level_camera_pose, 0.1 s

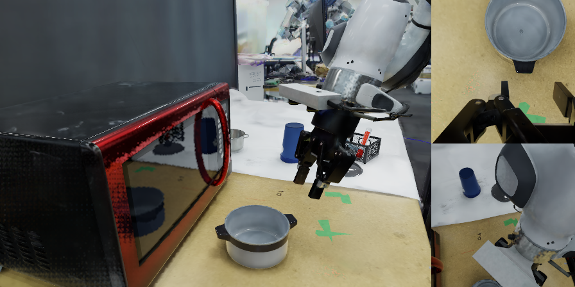R 163 273 483, -34 94 -8, -21 1 98, 55. Camera 394, -2 35 94, 100 4 0
R541568371466594492479501598055

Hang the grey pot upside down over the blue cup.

R539571370466594492478500598055
